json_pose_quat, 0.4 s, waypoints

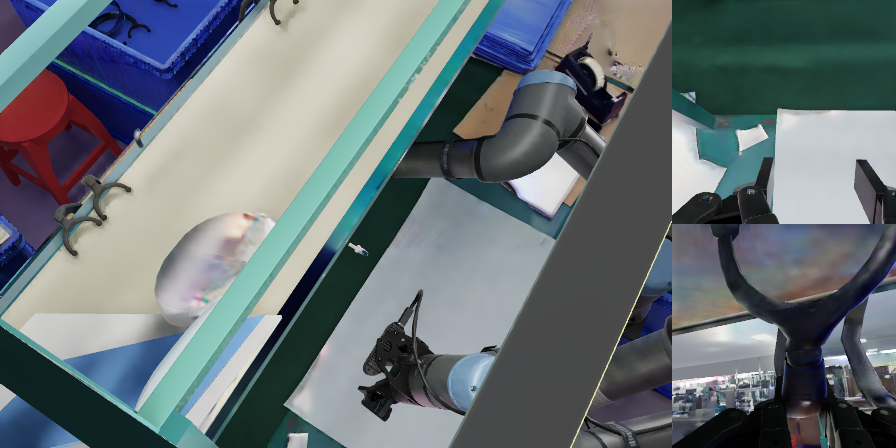R 861 -203 411, 84 31 44, 38 -92 -7, 22. L 372 313 431, 48 2 -88, 0 -100 -2, 55. Camera 294 561 1555, 23 -36 -90, -85 -53 0
{"right": {"position": [0.861, -0.203, 0.411], "rotation": [0.182, -0.523, -0.074, -0.830], "gripper": 0.022}, "left": {"position": [0.372, 0.313, 0.431], "rotation": [0.011, -0.968, 0.004, -0.249], "gripper": 0.055}}

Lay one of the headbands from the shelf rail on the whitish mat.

{"right": {"position": [0.919, -0.172, 0.411], "rotation": [0.182, -0.522, -0.074, -0.830], "gripper": 0.000}, "left": {"gripper": 0.054}}
